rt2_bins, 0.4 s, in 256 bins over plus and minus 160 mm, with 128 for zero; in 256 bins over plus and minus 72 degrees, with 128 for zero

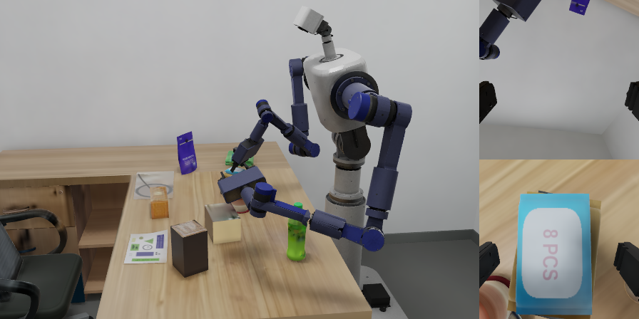R 346 -243 141, 39 -31 -86, -61 -80 1, 74. L 400 142 274, 16 -98 10, 94 12 -31, 81. Camera 562 1773 913, -10 -93 -34, -99 11 0

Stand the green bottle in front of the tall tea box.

0 144 95 164 127 129 129 0 128 128 128 128 128 128 1
